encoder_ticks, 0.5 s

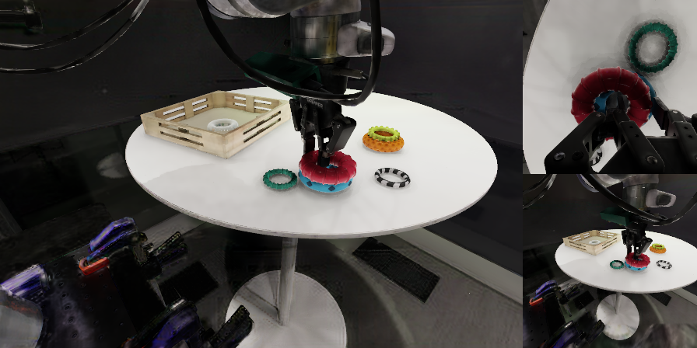R joints -1 6 -8 -139 3 151 3, 506 -75 48, 7 4 -100, 25 97 5, 37. Camera 163 -321 262, 56 65 -52, 75 -67 -2
2035,2119,1958,462,2087,3763,2085,37

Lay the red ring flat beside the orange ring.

2038,2131,1958,476,2076,3752,2102,0
